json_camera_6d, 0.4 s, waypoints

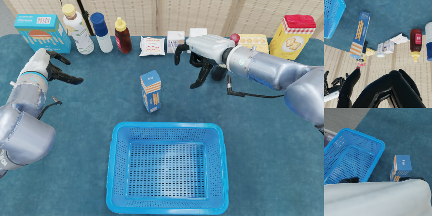R 63 -88 615, -58 58 57, -45 -81 38, 74, tips -16 83 130, -26 143 142, -29 79 90, -40 82 72, -55 80 61. L -232 -94 624, 67 -15 72, -60 -67 42, 69, tips 18 84 128, 34 141 140, 32 78 86, 43 81 68, 57 78 58. Camera 832, 2 -37 -93
{"right": {"position": [0.063, -0.088, 0.615], "rotation": [-0.681, 0.033, -0.732, -0.446, -0.810, 0.379], "gripper": 0.074, "thumb": [-0.016, 0.083, 0.130], "index": [-0.026, 0.143, 0.142], "middle": [-0.029, 0.079, 0.090], "ring": [-0.040, 0.082, 0.072], "little": [-0.055, 0.080, 0.061]}, "left": {"position": [-0.232, -0.094, 0.624], "rotation": [-0.425, 0.724, 0.543, -0.605, -0.674, 0.424], "gripper": 0.069, "thumb": [0.018, 0.084, 0.128], "index": [0.034, 0.141, 0.140], "middle": [0.032, 0.078, 0.086], "ring": [0.043, 0.081, 0.068], "little": [0.057, 0.078, 0.058]}}

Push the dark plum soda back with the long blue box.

{"right": {"position": [-0.018, -0.108, 0.643], "rotation": [-0.742, 0.194, -0.642, -0.499, -0.799, 0.336], "gripper": 0.080, "thumb": [-0.016, 0.083, 0.130], "index": [-0.026, 0.142, 0.142], "middle": [-0.029, 0.079, 0.090], "ring": [-0.040, 0.082, 0.072], "little": [-0.055, 0.080, 0.061]}, "left": {"position": [-0.334, -0.025, 0.579], "rotation": [-0.560, 0.785, 0.264, -0.734, -0.618, 0.281], "gripper": 0.076, "thumb": [0.018, 0.084, 0.128], "index": [0.034, 0.141, 0.140], "middle": [0.032, 0.078, 0.086], "ring": [0.043, 0.081, 0.068], "little": [0.057, 0.078, 0.058]}}
